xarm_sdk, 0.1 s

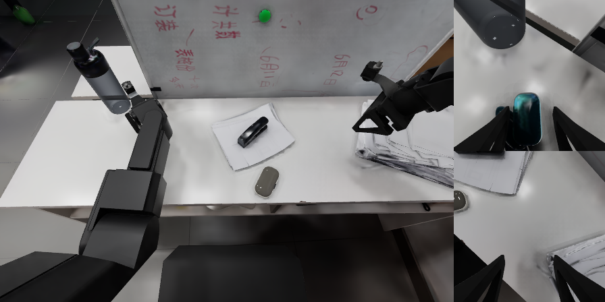R 522 -308 172, 24 25 -94, 72 -69 0, 55. L 649 290 27, 51 38 -77, 61 -79 1, 50. Base. Camera 219 23 557, 50 0 -87, 0 -100 0
right.set_servo_cartesian([522.0, -308.2, 171.7, 179.8, -20.2, 46.1])
right.set_gripper_position(467)
left.set_servo_cartesian([649.0, 289.5, 26.9, 179.3, -39.7, 37.9])
left.set_gripper_position(423)
base.move(0.0, 0.0, 0.0)

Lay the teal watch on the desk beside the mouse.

right.set_servo_cartesian([522.2, -308.5, 171.6, 179.7, -20.2, 46.1])
right.set_gripper_position(479)
left.set_servo_cartesian([649.0, 289.4, 26.8, 179.3, -39.7, 37.9])
left.set_gripper_position(74)
